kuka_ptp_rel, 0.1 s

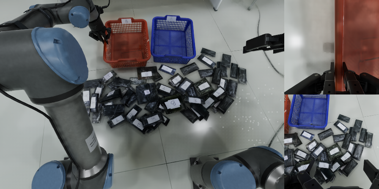R joints -72 -55 -112 -77 81 15, 377 -367 410, 46 -1 -89, -1 -100 1, 88. L joints -82 -125 -78 -68 81 2, 715 222 101, 0 -16 -99, 8 -98 16, 16. Camera 73 -1 753, 41 0 -91, 0 -100 0

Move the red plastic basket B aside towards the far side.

L: PTP_REL {A1 1.51, A2 0.18, A3 0.72, A4 -1.37, A5 0.03, A6 1.86}
L: GRIP(0.1)
